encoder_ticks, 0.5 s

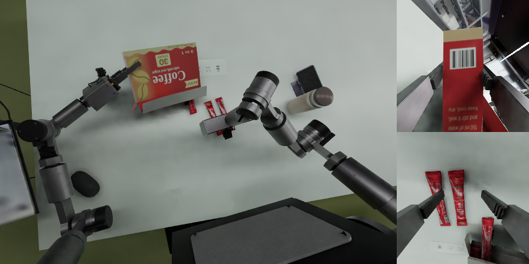R joints 139 -103 -126 -79 22 124 -139, 393 -77 36, 2 -1 -100, -9 100 -1, 65. L joints -100 -88 89 -89 -84 61 24, 628 166 145, 51 -86 -3, -48 -31 82, 45. Torso joints 577. Base. Camera 342 104 723, 6 -15 -99, -22 -97 13
3634,878,612,1153,2303,3455,471,65,912,1042,3065,1039,1087,2740,2321,45,577,0,0,2048

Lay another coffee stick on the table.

3649,820,504,1175,2193,3291,527,66,912,1042,3065,1039,1087,2740,2321,39,577,0,0,2048
